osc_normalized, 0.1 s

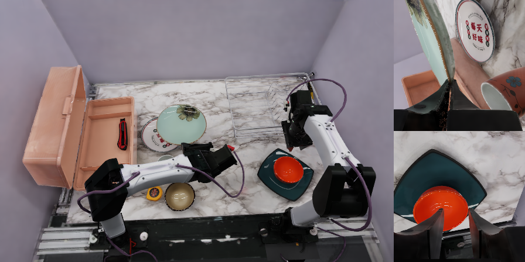R 278 -357 137, 25 -19 -95, 1 -98 20, 34. L 280 54 171, 85 16 -50, -50 -1 -86, 4. Camera -154 17 924, 55 -1 -84, -3 -100 -1

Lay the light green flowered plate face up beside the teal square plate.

[0.000, 0.000, 0.000, 0.000, 0.000, 0.000, 0.25, -0.056, -0.024, 0.002, 0.009, 0.003, -0.065, 1.00]
